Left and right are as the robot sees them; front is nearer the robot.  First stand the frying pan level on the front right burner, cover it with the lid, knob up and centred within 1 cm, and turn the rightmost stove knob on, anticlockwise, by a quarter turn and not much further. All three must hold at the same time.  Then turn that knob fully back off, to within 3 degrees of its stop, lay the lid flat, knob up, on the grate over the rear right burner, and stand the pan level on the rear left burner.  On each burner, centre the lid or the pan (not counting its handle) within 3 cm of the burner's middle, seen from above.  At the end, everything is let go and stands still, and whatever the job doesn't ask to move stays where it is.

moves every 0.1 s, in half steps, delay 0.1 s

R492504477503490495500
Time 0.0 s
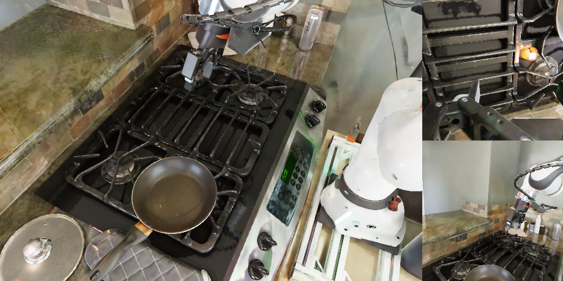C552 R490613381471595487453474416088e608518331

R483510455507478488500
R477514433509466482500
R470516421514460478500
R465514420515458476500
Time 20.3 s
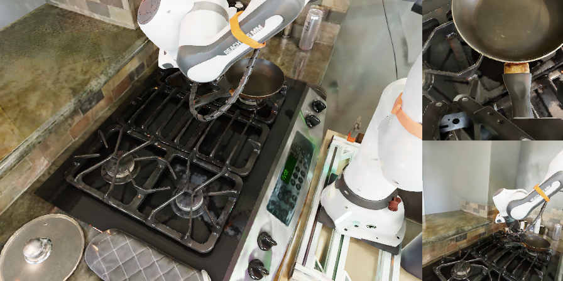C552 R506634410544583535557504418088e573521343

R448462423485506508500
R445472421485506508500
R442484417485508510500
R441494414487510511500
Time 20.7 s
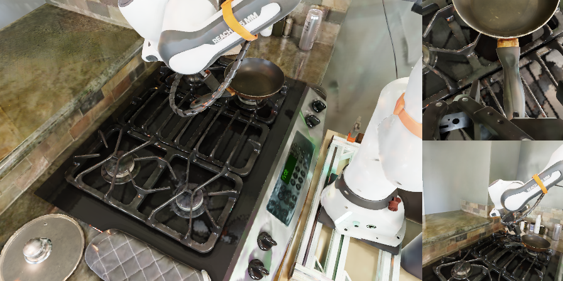C552 R498627401540586531556504417088e574520341

R439502414487510511500
R438508413487510511500
R437510414485512510500
R434512415485512510500
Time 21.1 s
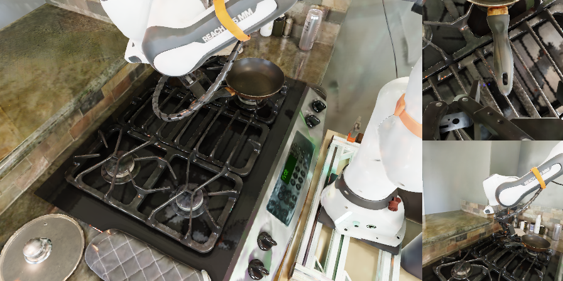C552 R488625390534590527553505415088e573521340

R433514417484512512500
R431514416486512513500
R429514417486512513500
R427514416488510514500
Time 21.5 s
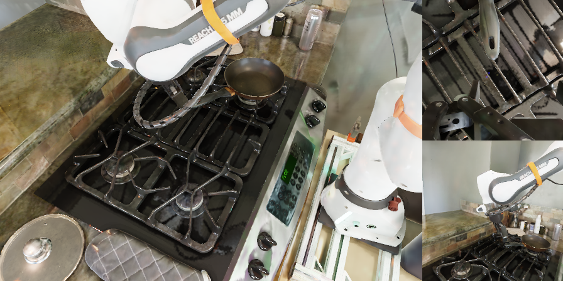C552 R480625379529593521548505412088e570521339

R424514417488510514500
R424516417487510516500
R424516417485510515500
R423516418485510515500
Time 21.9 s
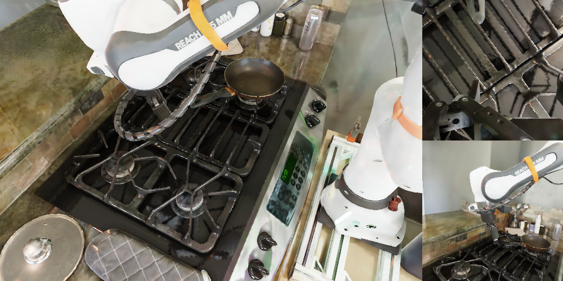C552 R470625368524596518544506410088e567522338

R423514418485510515500
R422514418487510516500
R422514416487510516500
R422514416485510515500
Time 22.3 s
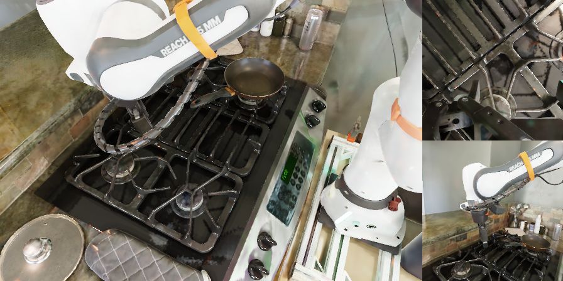C552 R460625357517598514540506409088e563524337

R422514416485510515500
R422514418485510515500
R422514418485510515500
R422514416486512513500
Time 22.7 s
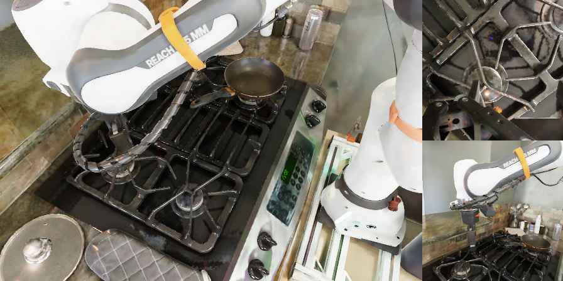C552 R450625346509599510536506407088e560526336

R422514416486512513500
R422514416485510515500
R422516416485510515500
R424516417486510513500
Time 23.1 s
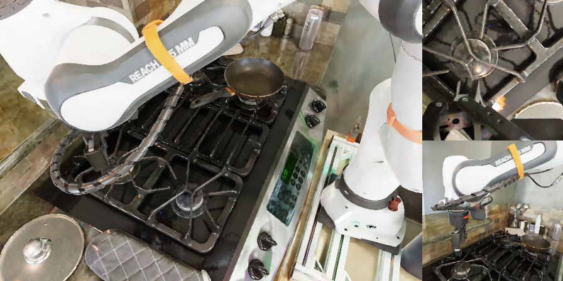C552 R440625335502600506531505405088e555528335

R423518418486510513500
R422520418486508513500
R422524418487508511500
R422526418487508511500
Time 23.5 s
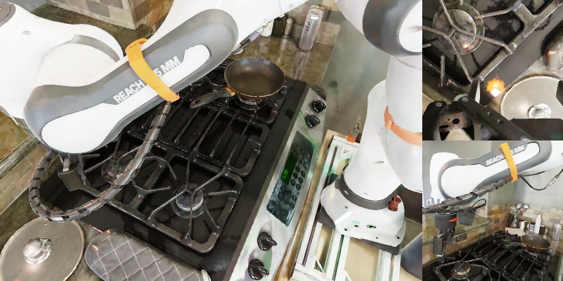C552 R430626324496600503527505404088e550531333

R422530418487508511500
R422532418488508510500
R422536420488506510500
R421538422491506509500
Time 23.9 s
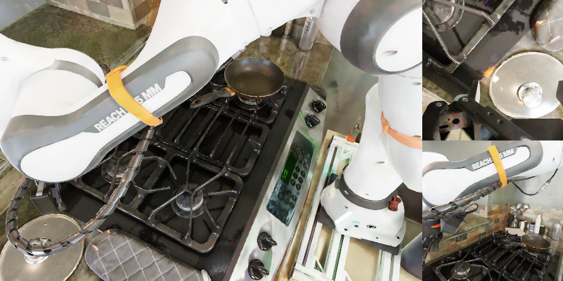C552 R421628313490600501524503403088e544536330

R439532445492504507500
R442532451493504505500
R446530458494504506500
R446528460494504506500
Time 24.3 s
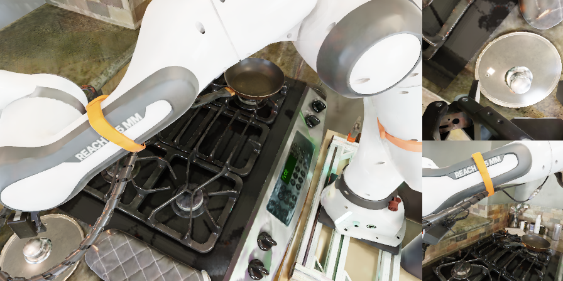C552 R413632304487599498522501402088e538542328

R457524470495502504500
R462524473
R467522478498502504500
R468520479
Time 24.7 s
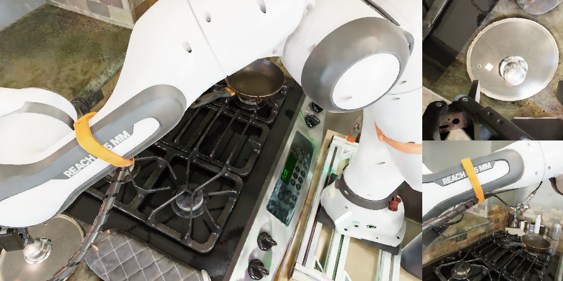C552 R409634299485599497521500402088e534546326

R472520481
R473520483
R476520485497502501500
R477520488
